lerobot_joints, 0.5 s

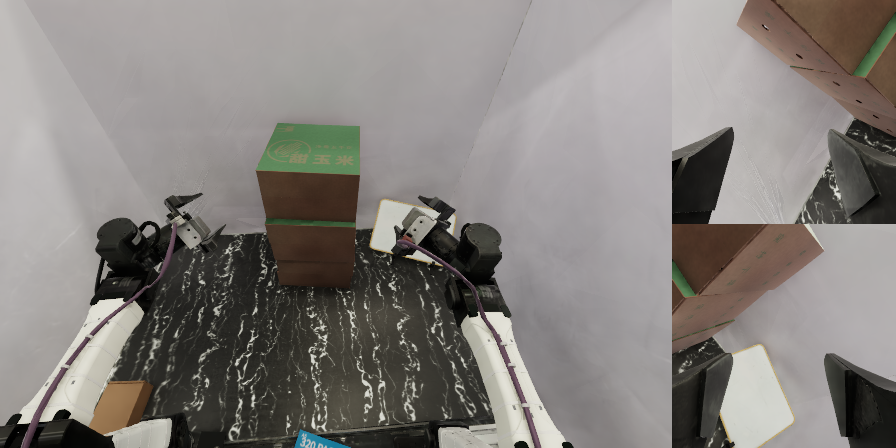R joints 0 70 69 6 -36 -46, 405 -227 422, 81 58 6, 33 -55 77, 87. L joints 7 73 67 12 44 46, 414 254 406, 79 -61 7, -35 -54 -76, 86. Camera -78 -56 867, 71 0 -71, 2 -100 1
{"right_j1.pos": -0.1, "right_j2.pos": 70.4, "right_j3.pos": 68.8, "right_j4.pos": 6.4, "right_j5.pos": -36.1, "right_j6.pos": -46.4, "right_grip.pos": 99, "left_j1.pos": 7.0, "left_j2.pos": 73.0, "left_j3.pos": 66.5, "left_j4.pos": 11.6, "left_j5.pos": 44.4, "left_j6.pos": 45.6, "left_grip.pos": 97}

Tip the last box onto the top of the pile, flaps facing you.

{"done": true}
